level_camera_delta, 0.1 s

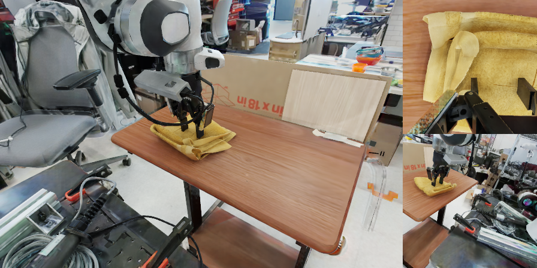R -44 319 523, 1 100 2, -77 -1 64, 52. Camera 349, -3 53 84, 100 6 0

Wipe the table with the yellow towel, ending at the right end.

R465511532497502501501
